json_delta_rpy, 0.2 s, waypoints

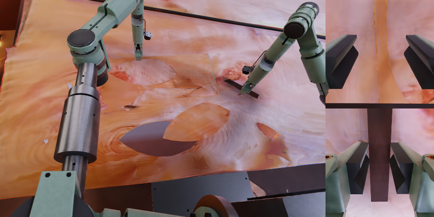R 457 -150 33, 4 -1 -100, 79 -62 4, 21. L 670 287 35, -1 2 -100, -100 2 1, 48. Camera 38 296 755, 43 -11 -89, -11 -99 6

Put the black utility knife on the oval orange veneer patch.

{"right": {"position": {"x": -44.5, "y": 51.2, "z": 4.6}, "rotation": {"roll": 0.4, "pitch": -1.0, "yaw": 1.0}, "grip": 0.13}, "left": {"rotation": {"roll": 0.0, "pitch": 0.0, "yaw": -0.1}, "grip": 0.66}}
